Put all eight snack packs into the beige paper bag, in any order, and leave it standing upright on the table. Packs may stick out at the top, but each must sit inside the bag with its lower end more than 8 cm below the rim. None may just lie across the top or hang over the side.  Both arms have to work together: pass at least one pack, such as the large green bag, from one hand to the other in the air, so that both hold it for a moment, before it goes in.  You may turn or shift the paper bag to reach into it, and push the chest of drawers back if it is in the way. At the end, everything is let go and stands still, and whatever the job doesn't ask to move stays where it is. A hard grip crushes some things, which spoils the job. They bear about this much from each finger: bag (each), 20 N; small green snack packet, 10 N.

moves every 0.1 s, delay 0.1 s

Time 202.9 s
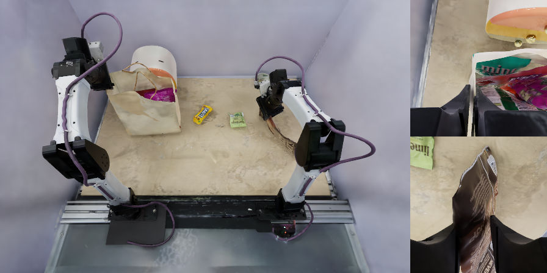C562 R571688378498594535591487539034 L402644386490572568599498517004

R505505510505498498500
R505504509505498498500
R504503508505498498494
R504503508505498498494
R504502508505498498493
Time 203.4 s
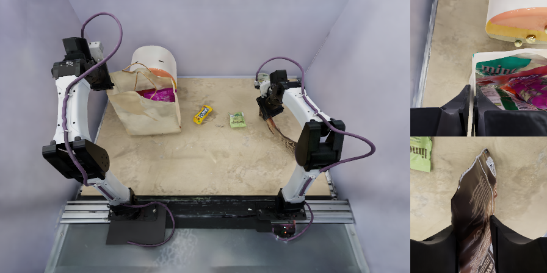C562 R572689379499593536591486539030 L402644386490572568599498517004

R503502506504498498500
R501500504503499499500
R500499502
R499497501
R499496501
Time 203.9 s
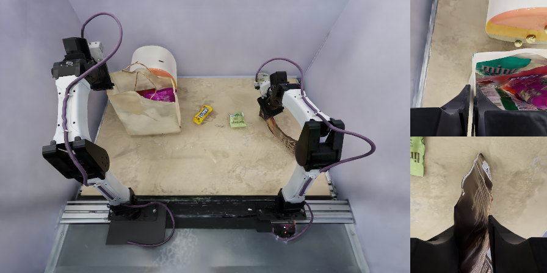C562 R573691380500592538590484540027 L402644386490572568599498517004

R499496500501500500494
R499496500501500500494
R498496500501500501494
R497496499
R498497499
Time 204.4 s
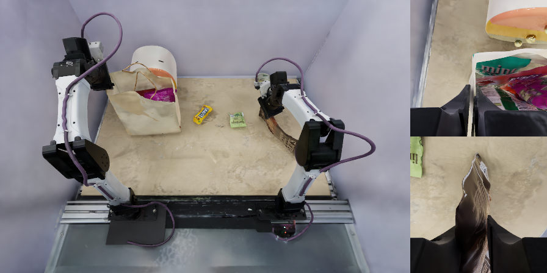C562 R573690381501592539590483539023 L402644386490572568599498517004

R498497499
R498497499500500501494
R498497499500500501494
R499498499500500500494
R499499499499500500495
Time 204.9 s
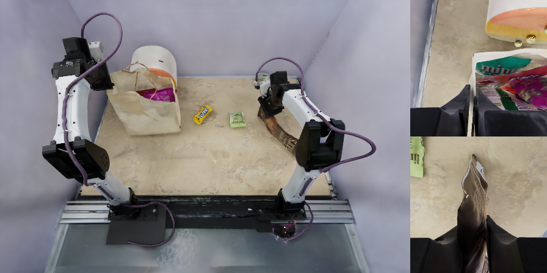C562 R573690381500592539590483540019 L402644386490572568599498517004

hold
hold
R500499499499500500504
hold
hold
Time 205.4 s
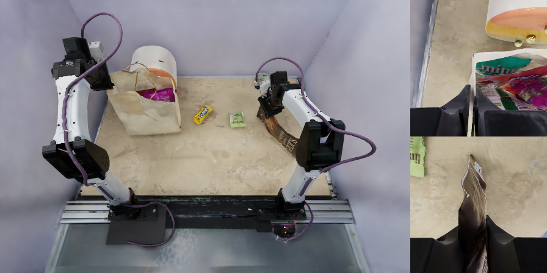C562 R573690380500592539590484540017 L402644386490572568599498517004

hold
hold
hold
R500499502
R500499503501500500504
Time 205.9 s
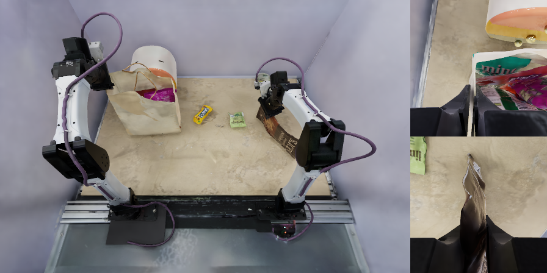C562 R572690379499593537590484540016 L402644386490572568599498517004

R500499503
R501499504
R501499504
R500499503
R500499503
R500500503
R501500503
R500499503
R500500503
R500500503
R500500503
R500500503
R500500503
R501500502
R500500502
hold
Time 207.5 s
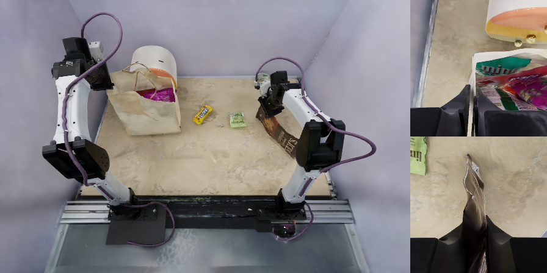C562 R572690380499592538590484540015 L402644386490572568599498517004

hold
hold
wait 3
R494477501502500501500
R487454502505499503500
R474435502510498507500
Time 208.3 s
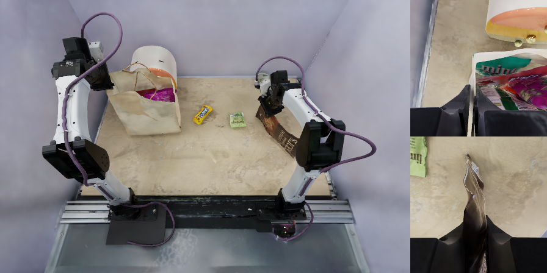C562 R572686382499591541590483540015 L402644386490572568599498517004

R462428496513497511500
R450430487515495515500
R445431484516495517500
R443431487518495518500
R442432492519495518500
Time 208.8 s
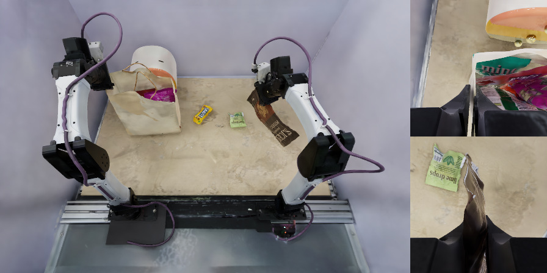C562 R553660382481579559589489543015 L402644386490572568599498517004

R442431496520495518500
R442429498521495518500
R443426499522496518500
R445423498522496519500
R463439499517498515500
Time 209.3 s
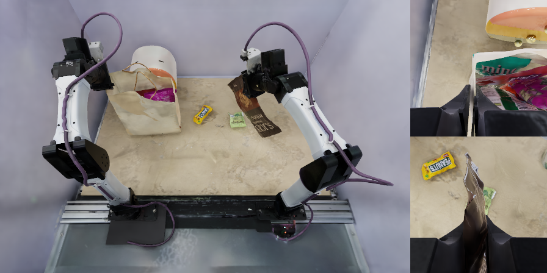C562 R532641382464562570587495549015 L402644386490572568599498517004

R481457500512500510500
R496473501508502506500
R501482500505502504500
R502482500505502503500
R502483500505502503500
